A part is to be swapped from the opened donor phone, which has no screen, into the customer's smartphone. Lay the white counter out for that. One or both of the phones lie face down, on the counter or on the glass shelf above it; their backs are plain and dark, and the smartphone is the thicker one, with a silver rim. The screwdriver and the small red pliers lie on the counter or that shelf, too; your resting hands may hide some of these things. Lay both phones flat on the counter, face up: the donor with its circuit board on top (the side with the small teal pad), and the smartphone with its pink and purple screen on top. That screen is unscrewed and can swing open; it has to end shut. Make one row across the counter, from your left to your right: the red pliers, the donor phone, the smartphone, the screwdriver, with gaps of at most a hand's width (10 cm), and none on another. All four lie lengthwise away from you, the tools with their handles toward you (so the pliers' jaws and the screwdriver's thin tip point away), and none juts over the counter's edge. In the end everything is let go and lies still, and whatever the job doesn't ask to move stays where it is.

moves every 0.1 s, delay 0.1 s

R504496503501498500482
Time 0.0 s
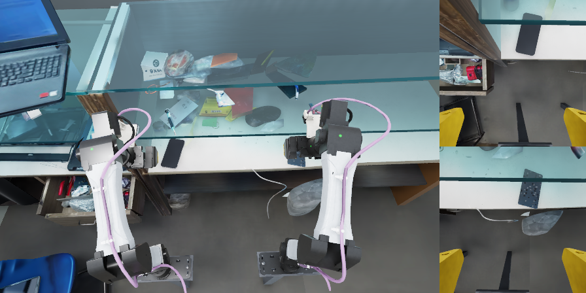C557 R561673357497589546600501504093 L429674352499590544600500503093

R509492507502496501482
R518486515505492502490
R525479522509488504500
R516482516508488503500
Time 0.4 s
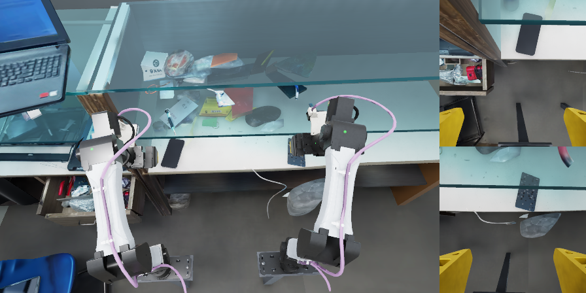C557 R568671361495587549600502506076 L429674352499590544600500503093

R511482516512485504500
R510481518516483505500
R515477525522483505500
R518475532526483504500
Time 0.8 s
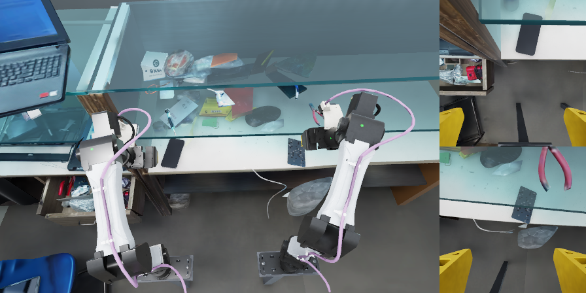C557 R575668365487582556599506515076 L429674352499590544600500503093

R513473533528482502500
R511471533529482500500
R512474531530483499500
R515479529530484498500
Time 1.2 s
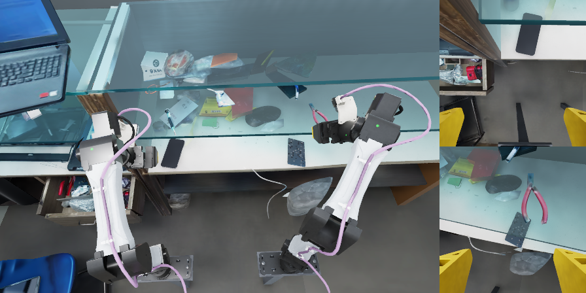C557 R580662374478566572596502528076 L429674352499590544600500503093

R517495529524488499500
R518505530519491499500
R512505525514493499500
R507507523508496499500
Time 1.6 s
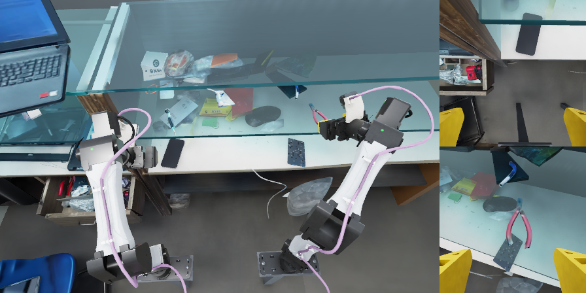C557 R585664380473554580594498534076 L429674352499590544600500503093

R502507520504499499500
R499509519501500500500
R499513517498502502500
R500514515497503502500
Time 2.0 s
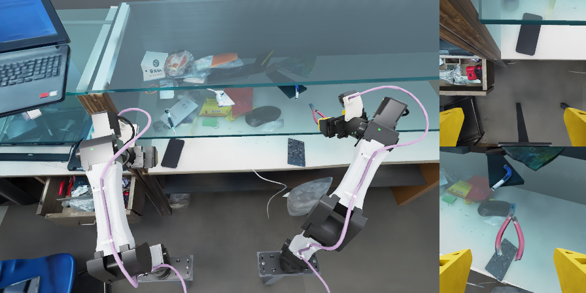C557 R586666385473551581594495535076 L429674352499590544600500503093

R502512511497503502500
R500510509497503502500
R499509509497503502500
R496509509497502503500
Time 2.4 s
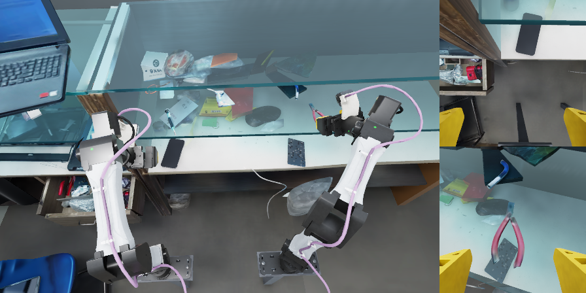C557 R586669388474554580595497533076 L429674352499590544600500503093

R496510509496502503500
R496511508496502503500
R498509507497502502500
R499506505498502502500
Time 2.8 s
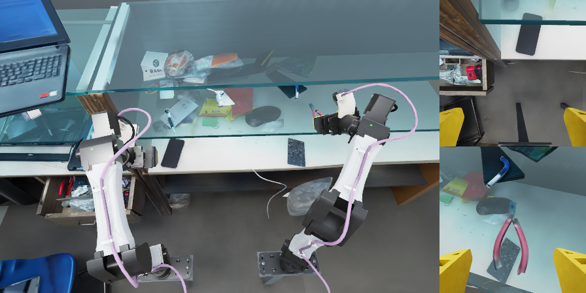C557 R584671389474556579595499531076 L429674352499590544600500503093

R500504504
R500504504
R500504504
R499504504
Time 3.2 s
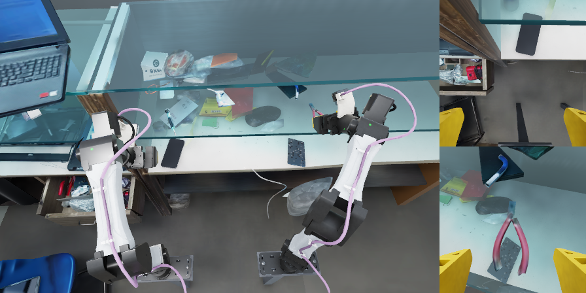C557 R584672390475556579595500530076 L429674352499590544600500503093

R500503503
R500503502
hold
hold
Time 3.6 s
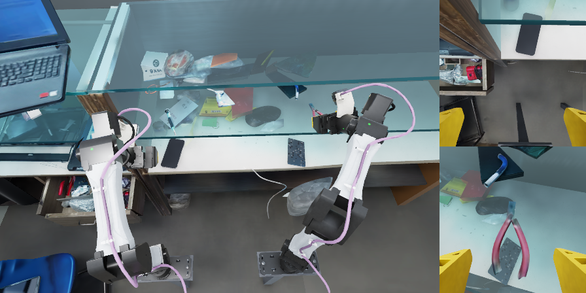C557 R584672390475557579595501530076 L429674352499590544600500503093

hold
hold
R499501499500503500500
R498501499500507500500
R498500498500510500500
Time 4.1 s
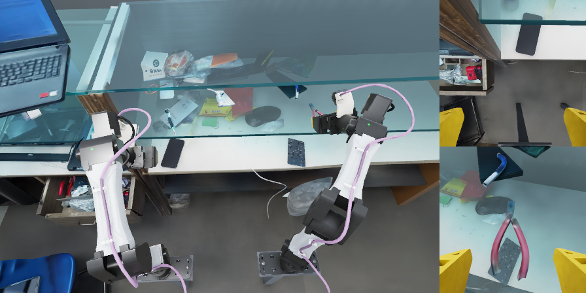C557 R584675391475558578596503528076 L429674352499590544600500503093

R498492496502512498500
R500482495505510497500
R501479494505507496500
R502480496505504497500
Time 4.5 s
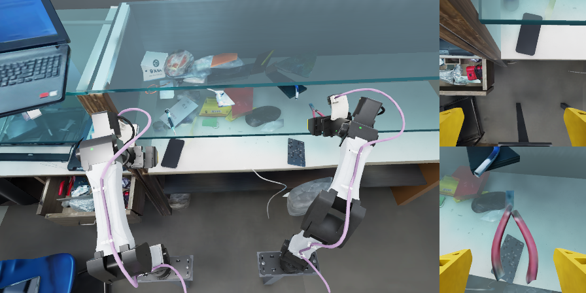C557 R583678391481559578598504520076 L429674352499590544600500503093

R501484496504502497500
R500484496504501497500
R500484496504501497500
R499485496504501498500
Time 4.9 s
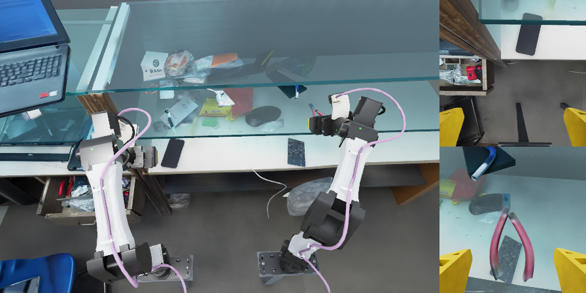C557 R584676391484559579598503518076 L429674352499590544600500503093

R499488497503501498500
R500494499
hold
R501502501
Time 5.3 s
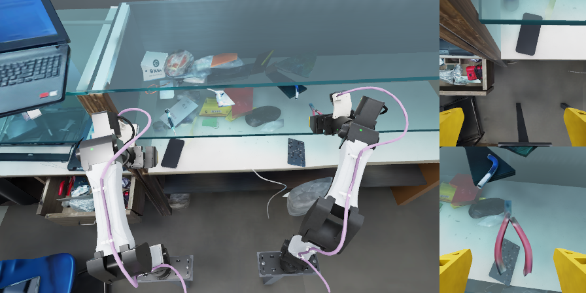C557 R584673390485556581598500517076 L429674352499590544600500503093

R500502501
R500502501
R500502501
R500502501
R500502501
R500502501
R500502501
R500502501
R500502501
R501502500
R501502500
R501502500
R501502500
R501502500
R501503502
R500503503500499501500
R500505505
R499505507500498500500
R498504507
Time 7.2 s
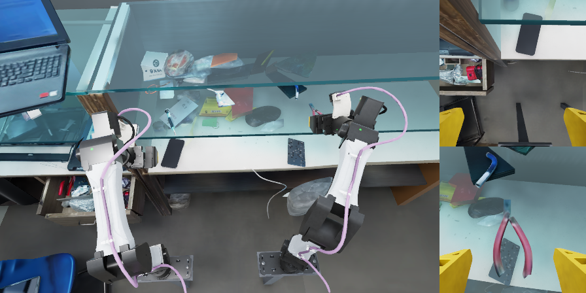C557 R584674391485557581598501517076 L429674352499590544600500503093

R497505507
R497504508501497500500
R498504507
R498507506
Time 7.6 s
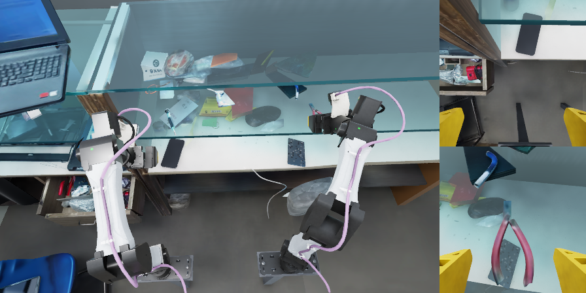C557 R584675392484557581598501518076 L429674352499590544600500503093

R497508505
R497508504
R497510504
R497510504
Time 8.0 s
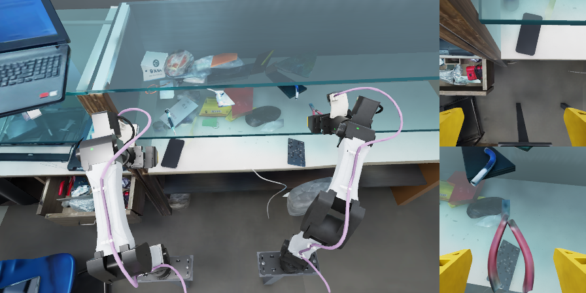C557 R584677393484557581598501519076 L429674352499590544600500503093

R497510503
R498510502
R498509500
R498509499
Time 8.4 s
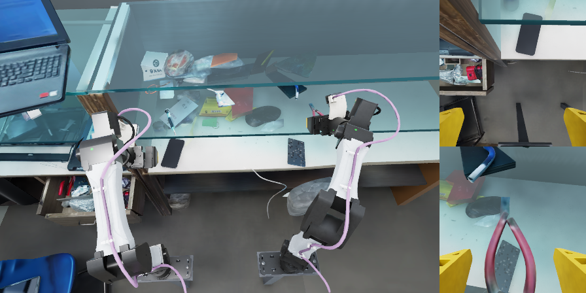C557 R584679394484556581598500519076 L429674352499590544600500503093

R497511496
R497514493498498501500
R497515491497499501500
R500500500500500500500
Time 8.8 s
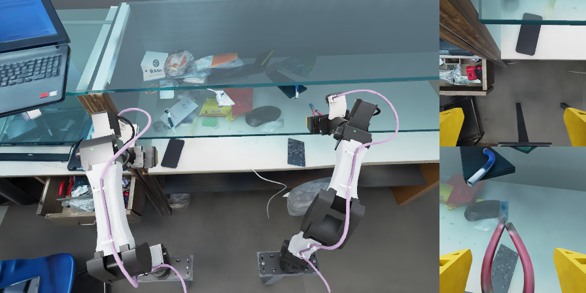C557 R584679395484553583598499520076 L429674352499590544600500503093

R500500500500500500500
hold
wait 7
R500501500500500500494
R500501500500500500494
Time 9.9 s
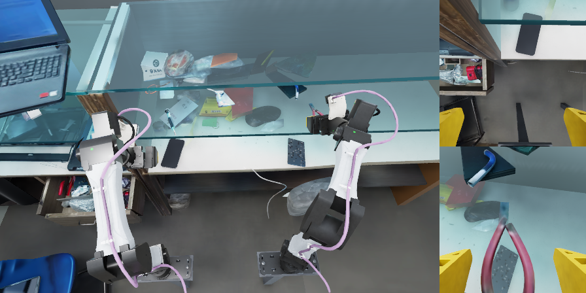C557 R584679395484553584598498520074 L429674352499590544600500503093

R500501500500500500488
R500501500500500500488
R500501500500500500488
R500501500500500500488
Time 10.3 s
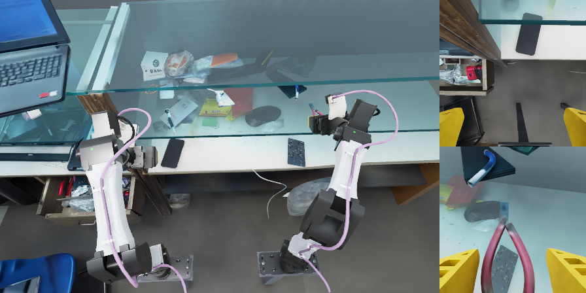C557 R584679395484553584598498520058 L429674352499590544600500503093

R500501500500500500488
R500501500500500500488
R500501500500500500488
R500501500500500500489
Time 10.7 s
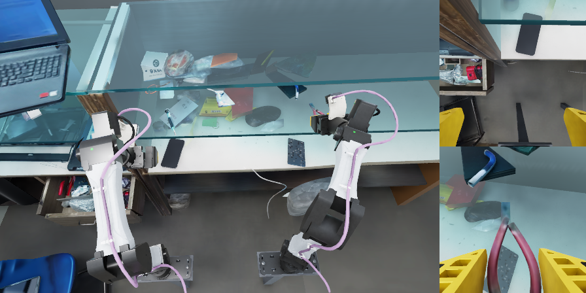C557 R584679395484553584598498520046 L429674352499590544600500503093

R500501500500500500494
R500501500500500500494
R500496499501500500494
R500490499502500500504
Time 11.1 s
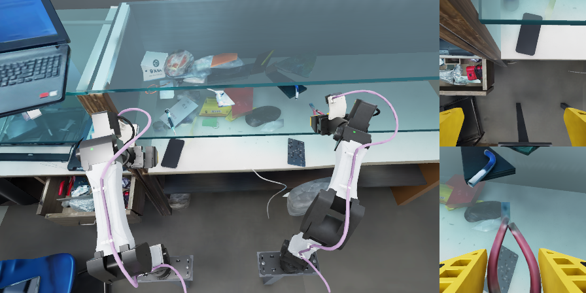C557 R584679395484553583598499520046 L429674352499590544600500503093

R499480498504499501500
R498469496506499501500
R499466496507499501500
R500463495507499501500
R499465496507499501500
R497468496507499501500
R496472497507498500500
